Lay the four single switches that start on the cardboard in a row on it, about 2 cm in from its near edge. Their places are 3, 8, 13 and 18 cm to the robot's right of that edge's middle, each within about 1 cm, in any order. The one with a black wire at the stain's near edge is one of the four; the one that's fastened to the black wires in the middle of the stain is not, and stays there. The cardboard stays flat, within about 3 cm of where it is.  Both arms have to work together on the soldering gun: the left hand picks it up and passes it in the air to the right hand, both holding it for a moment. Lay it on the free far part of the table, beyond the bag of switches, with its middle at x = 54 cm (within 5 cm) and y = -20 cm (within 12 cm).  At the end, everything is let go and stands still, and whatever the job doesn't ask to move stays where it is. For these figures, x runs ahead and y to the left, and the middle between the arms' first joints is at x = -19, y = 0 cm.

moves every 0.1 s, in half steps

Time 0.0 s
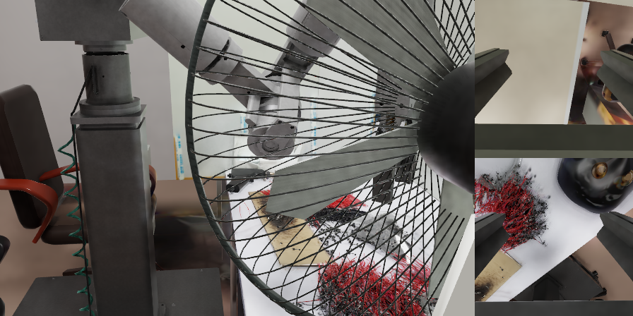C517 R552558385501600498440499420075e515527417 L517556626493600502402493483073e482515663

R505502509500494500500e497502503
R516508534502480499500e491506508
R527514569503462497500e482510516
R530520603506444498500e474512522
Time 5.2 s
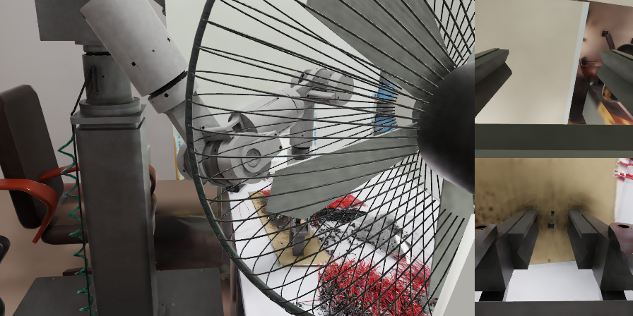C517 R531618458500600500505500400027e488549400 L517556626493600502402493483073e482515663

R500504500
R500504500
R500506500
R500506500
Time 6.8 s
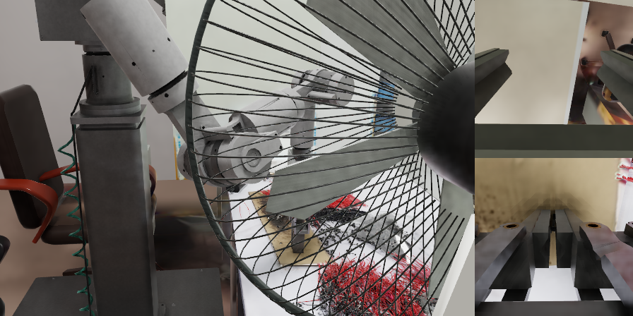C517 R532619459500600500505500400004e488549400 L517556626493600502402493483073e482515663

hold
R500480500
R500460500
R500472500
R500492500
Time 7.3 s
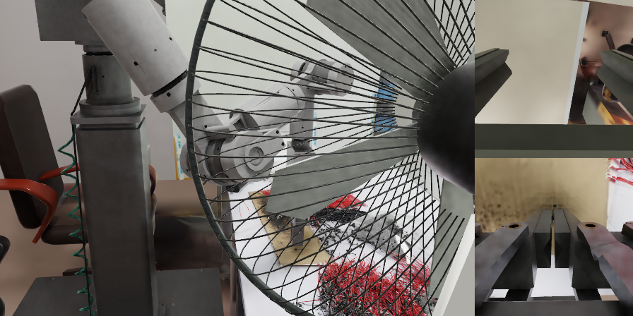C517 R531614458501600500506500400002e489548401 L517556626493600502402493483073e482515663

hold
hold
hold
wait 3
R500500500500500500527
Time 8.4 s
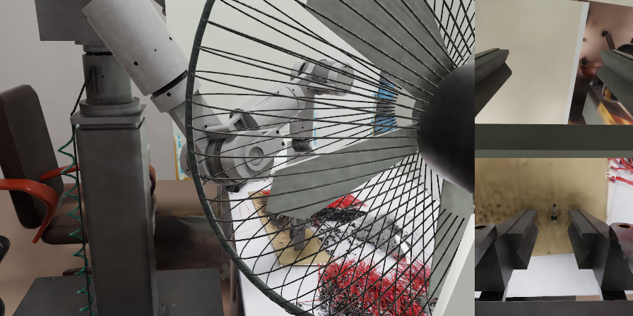C517 R531614458501600500506500400028e489548401 L517556626493600502402493483073e482515663

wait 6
R501504502
R504508499500504500500
R504508499
R503508500
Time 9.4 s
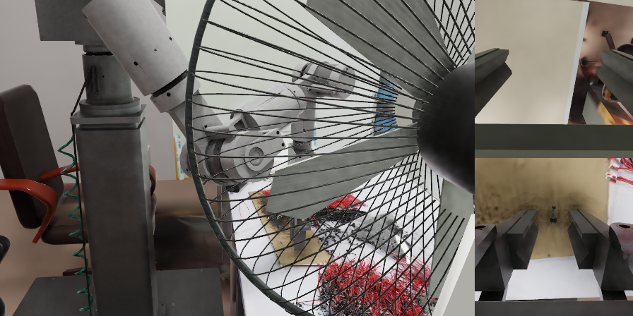C517 R532615458500600500505500400028e489548401 L517556626493600502402493483073e482515663

R503508500500502500500
R503506500
R503506500500504500500
R503506500
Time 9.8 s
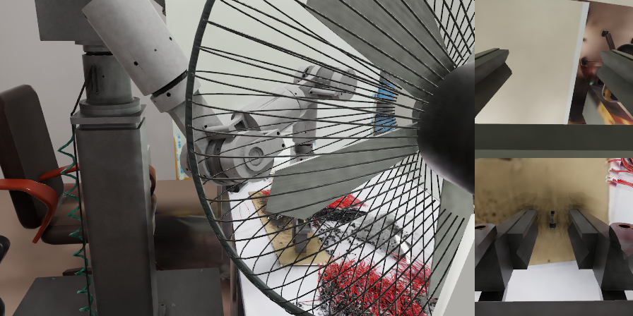C517 R533617458500600500503500400028e489548401 L517556626493600502402493483073e482515663

R503504500
R503504500
R502504499
R500504500
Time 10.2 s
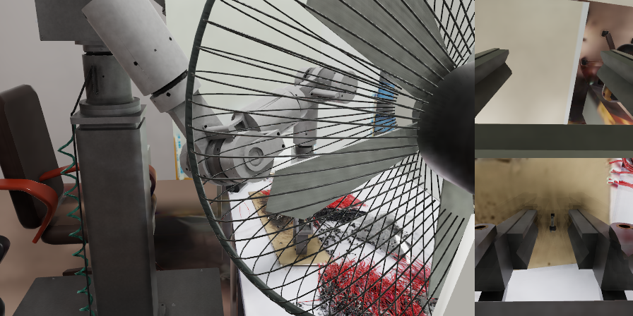C517 R533617458500600500502500400028e489548401 L517556626493600502402493483073e482515663

R500504500
R500506500
R500506500
R500504500
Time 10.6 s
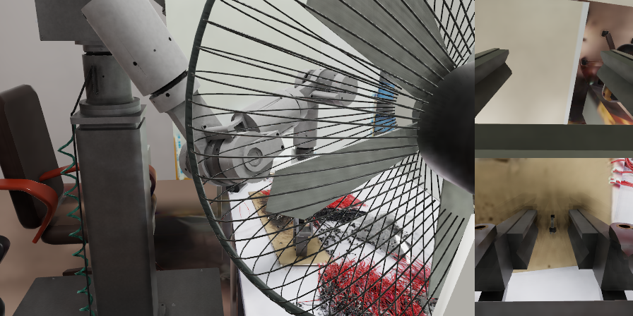C517 R533618458500600500502500400028e489549400 L517556626493600502402493483073e482515663

R500504500
R500506500
hold
hold
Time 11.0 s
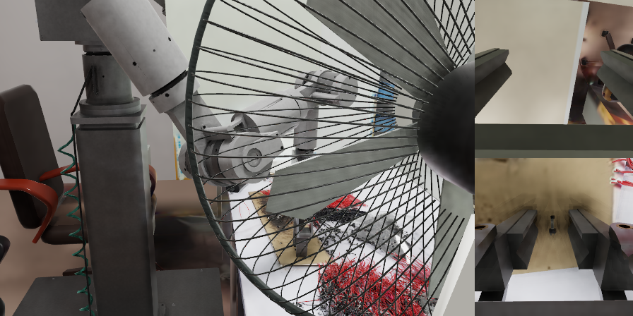C517 R533619458500600500502500400028e488549400 L517556626493600502402493483073e482515663

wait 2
R501498502
hold
R500500500500502500478
R500500500500502500478
R501498502500500500485
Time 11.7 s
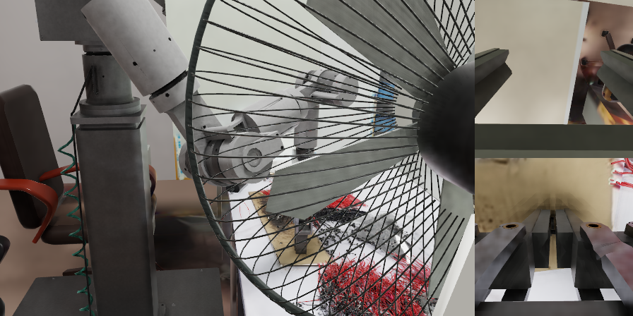C517 R533619458500600500501500400005e489549400 L517556626493600502402493483073e482515663

R499500498
R499498498
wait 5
R500480500
R500462500
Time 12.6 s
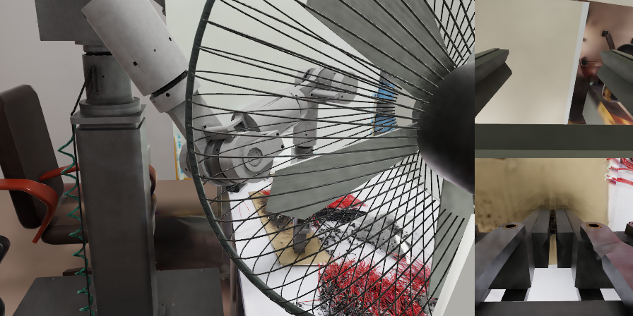C517 R532616457500600499502499400005e489548401 L517556626493600502402493483073e482515663

R499478498
R500496500
hold
hold
R491504492502496499500e479508497
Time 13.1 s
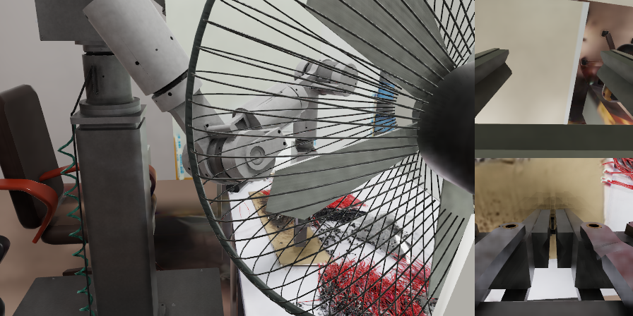C517 R533614457500600500502500400005e488549401 L517556626493600502402493483073e482515663

R474518472502488499500e438520495
R462528449500486500500e410524496
R466524450498490501500e424518497
R481514474e465508499
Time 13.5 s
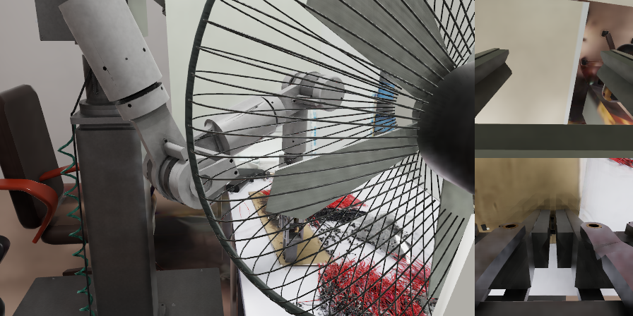C517 R526619449500600500511500401005e475552400 L517556626493600502402493483073e482515663

R495504497
hold
hold
hold
R500500500500500500524
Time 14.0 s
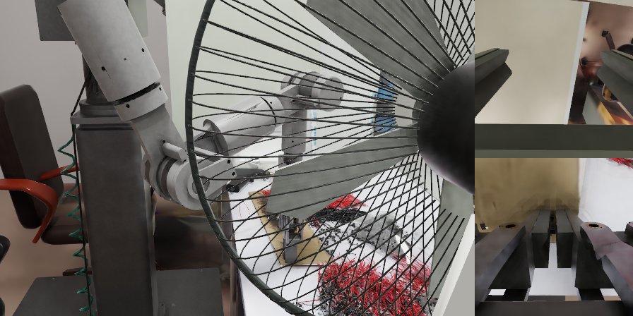C517 R526619449500600500511500401007e474552400 L517556626493600502402493483073e482515663

R498500501500500500524
R500500500500500500519
R500500500500500500505
hold
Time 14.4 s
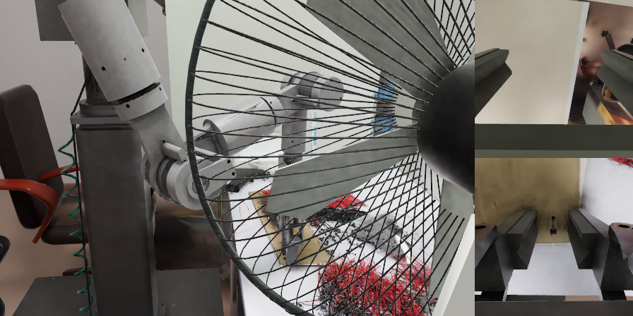C517 R526619449500600500511500401027e474552400 L517556626493600502402493483073e482515663

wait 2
R500482500
R500464500
R500476500
R500494500
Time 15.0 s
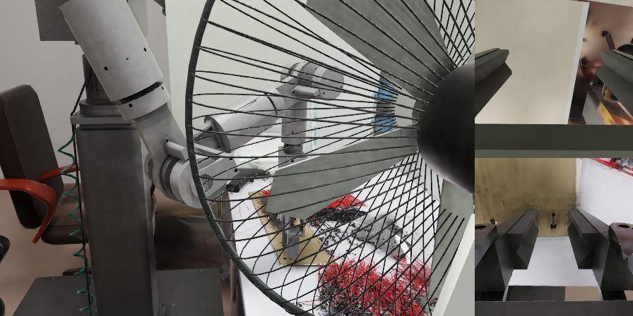C517 R527614449501600500511500401027e476552401 L517556626493600502402493483073e482515663

hold
hold
R500500521501498502500e511496509
R498500575504492502500e532488531
R495498630506484500500e555478556
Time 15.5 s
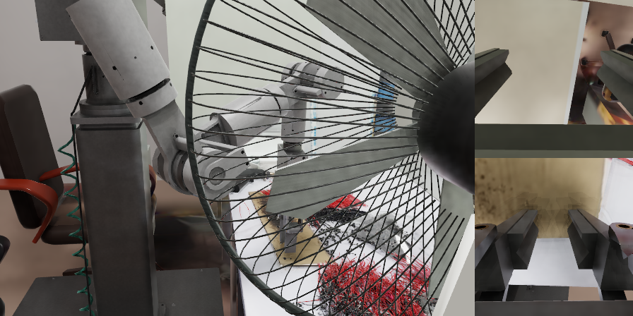C517 R526615459499600501514501401027e480550405 L517556626493600502402493483073e482515663

R495496651503480500500e571466571
R496496634499482498500e574458574
R502496601497488497500e560460562
R504498557497494497500e538472539
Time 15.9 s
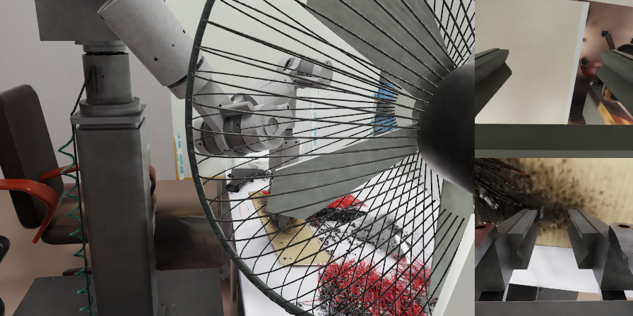C517 R525614484500600501525501403027e492543417 L517556626493600502402493483073e482515663

R504496523e517486517
R501498504
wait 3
R500504500
R498508501
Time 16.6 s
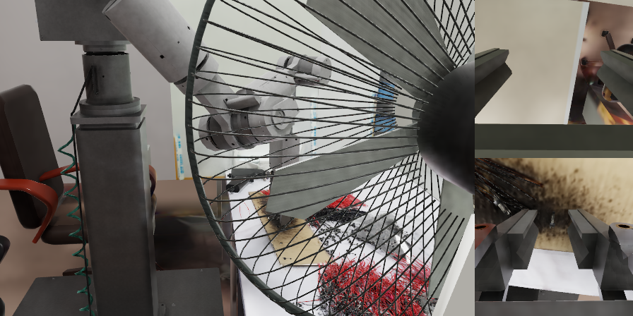C517 R526614486501600500525500403027e494542419 L517556626493600502402493483073e482515663

R500508500
R499506498
R499506498
R498506501e516496494
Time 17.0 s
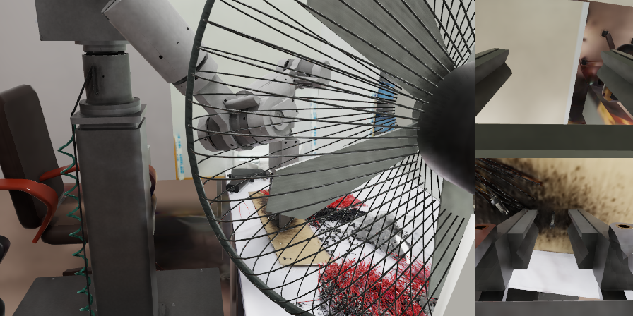C517 R525616486500600500525500403027e494542419 L517556626493600502402493483073e482515663

R498506501e518494493
R503504497
R502504499
R500504500
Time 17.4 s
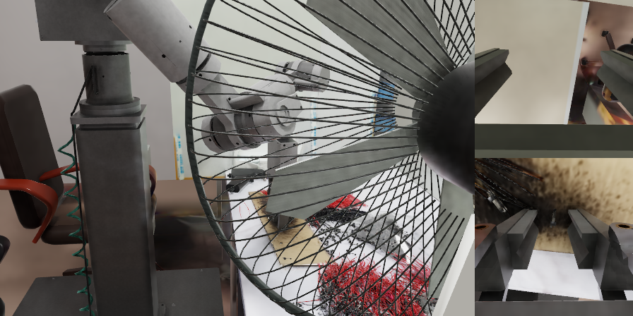C517 R524617486500600500525500403027e495542417 L517556626493600502402493483073e482515663

R500506500
R500506500
R500504500
R500504500e515496495
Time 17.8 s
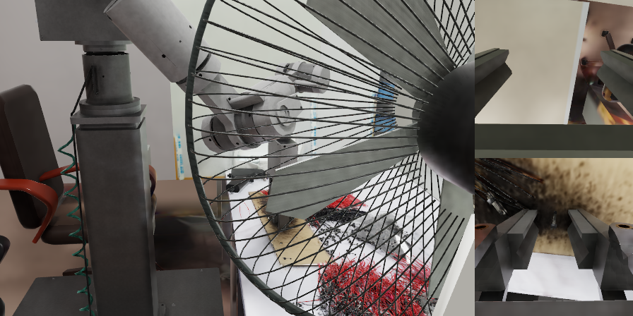C517 R524618486500600500525500403027e496542417 L517556626493600502402493483073e482515663

R500504500e515494495
R502504499
R500504500
R500502500500500500478
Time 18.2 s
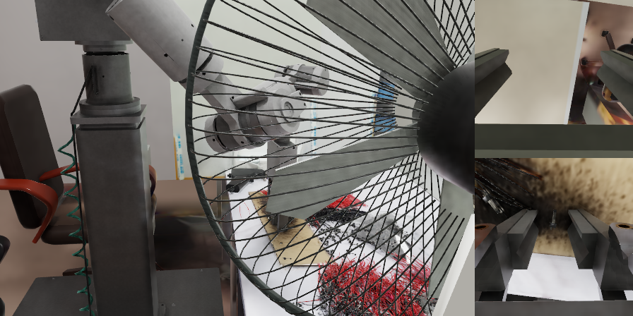C517 R524619486500600500526500403024e497542416 L517556626493600502402493483073e482515663

R500500500500500500478
R500500500500500500485
hold
hold
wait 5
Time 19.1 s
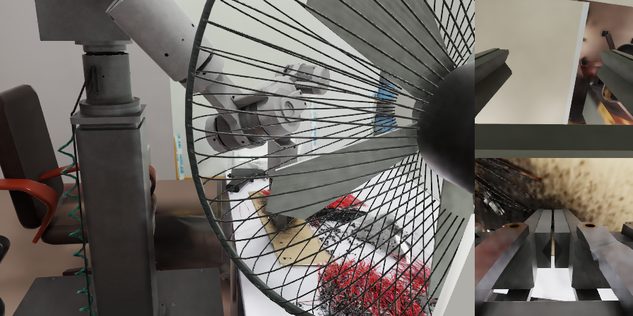C517 R525619486501600501526500403002e497542417 L517556626493600502402493483073e482515663

R501500502500500500518
R500500500500500500518
R500500500500500500514
hold
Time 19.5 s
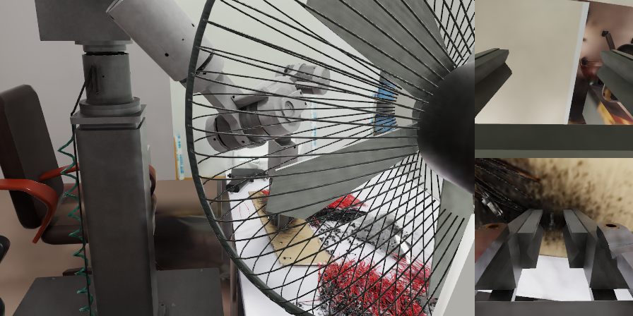C517 R525619486500600500525500403018e497541417 L517556626493600502402493483073e482515663

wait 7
R501500502
R504502502
R504500502
R504500502
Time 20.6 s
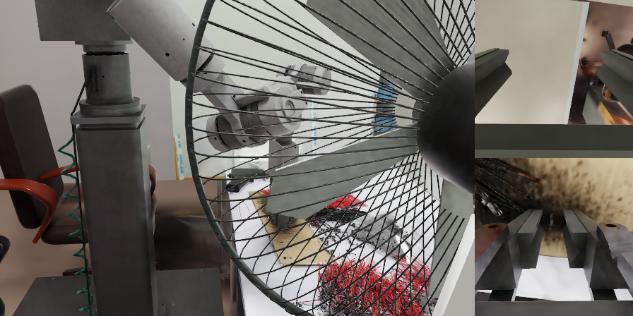C517 R525619486500600500525500403018e498541417 L517556626493600502402493483073e482515663

R507500502
R505500503
R504500502e514494498
Re513494497
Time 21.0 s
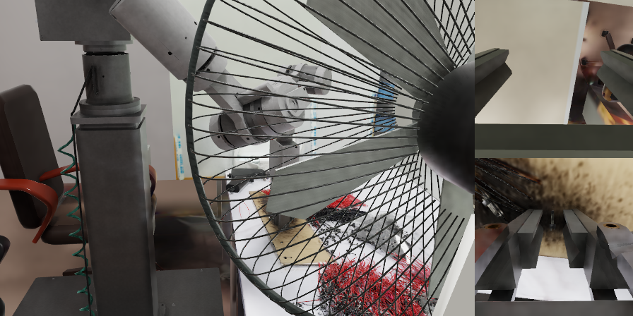C517 R526619486500600500525500403018e499541417 L517556626493600502402493483073e482515663

hold
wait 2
R500496500
R500490500
R503494500
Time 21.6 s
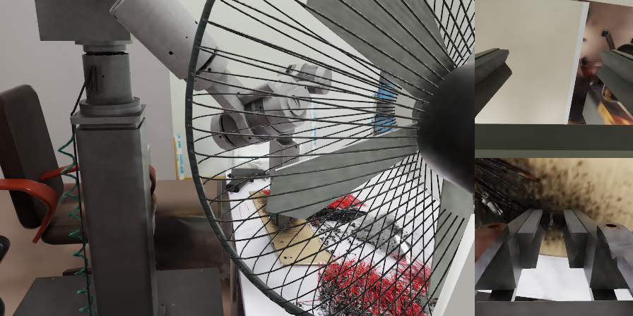C517 R525618486500600500526500403018e499540417 L517556626493600502402493483073e482515663

hold
R504500502
R504500502
R504498502
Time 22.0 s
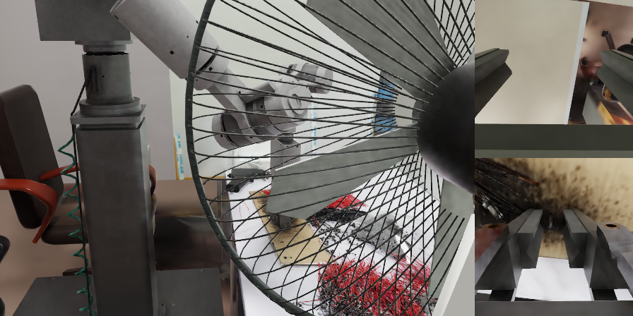C517 R526618486500600500525500403018e500540417 L517556626493600502402493483073e482515663

Re516494497
R503502500e515494495
R502504499
R500504500
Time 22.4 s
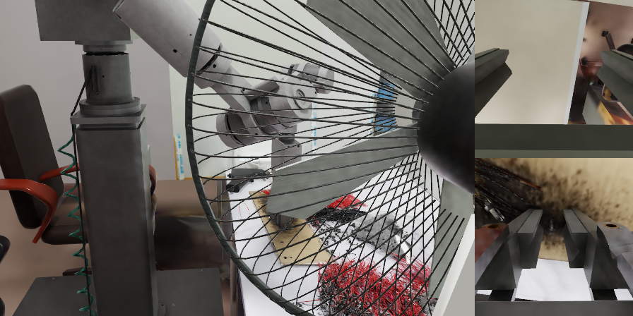C517 R527618487500600500525500403018e501539416 L517556626493600502402493483073e482515663

R500504500
R500504500
hold
hold
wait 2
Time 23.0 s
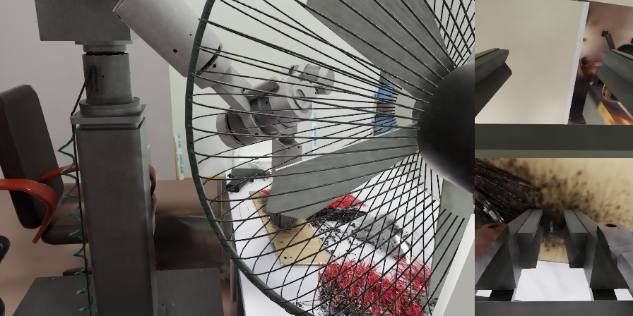C517 R527619487500600500525500403018e501539416 L517556626493600502402493483073e482515663

R500500500500500500487
R500500500500500500487
R500500500500500500492
hold
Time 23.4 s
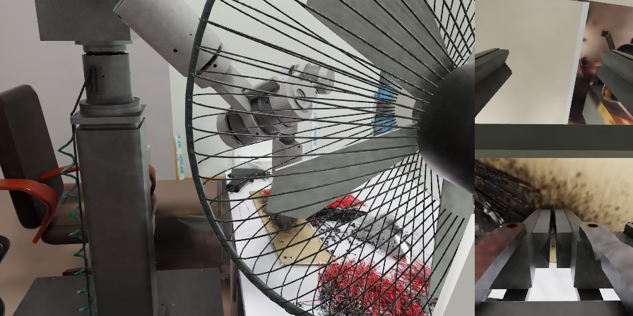C517 R527619487500600500525500403004e502539416 L517556626493600502402493483073e482515663

hold
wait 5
R500480500
R500462500
R500474500
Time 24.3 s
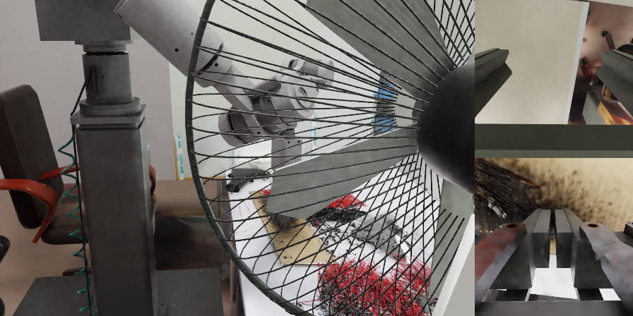C517 R527615486501600500526500403004e502539416 L517556626493600502402493483073e482515663

R500494500
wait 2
R500500500500498500500e501500502
R499500498500492500500e500500500
R496502495500486500500e496502498
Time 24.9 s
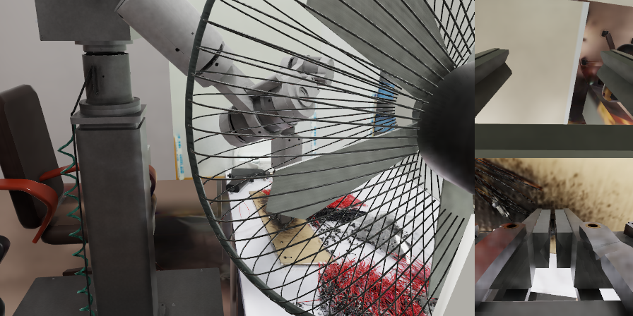C517 R527614486501600500529500404004e502539416 L517556626493600502402493483073e482515663

R495504494500478500500e493504498
R495504494498472501500e490506498
R494504492500468500500e489506496
R494504490500464500500e488510492
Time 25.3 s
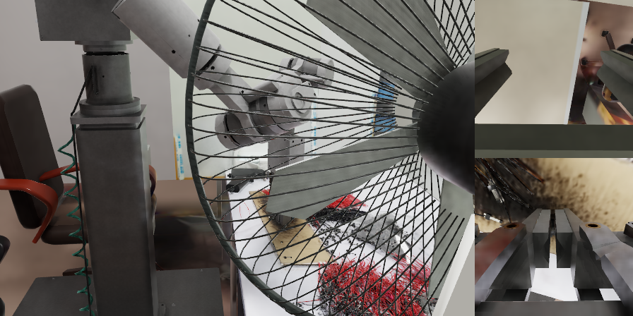C517 R526615485500600500550500413004e501540415 L517556626493600502402493483073e482515663

R492506488500460500500e486510493
R492506488500458500500e485510492
R492506488500456500500e485510492
R492506488500456500500e485510492
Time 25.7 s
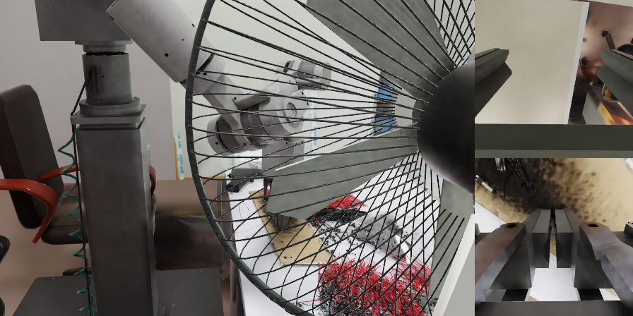C517 R524616483500600500576500435004e497542414 L517556626493600502402493483073e482515663

R491508487500456500500e484510490
R493506485500456500500e485510492
R493506485500458500500e485508492
R494506487498460501500e486508493
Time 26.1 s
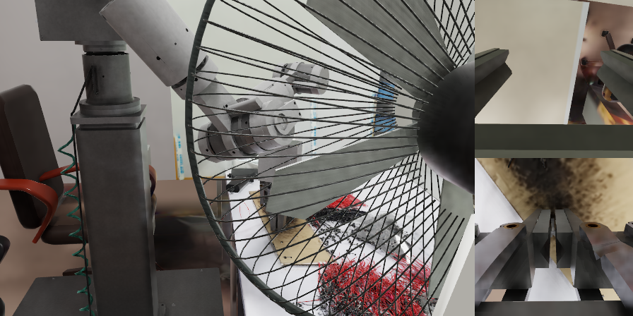C517 R523617480500600500593500464004e494544412 L517556626493600502402493483073e482515663

R494506487498462501500e488506495
R495504488500468500500e488508492
R495504491500472500500e488506492
R496502493500476500500e490506495
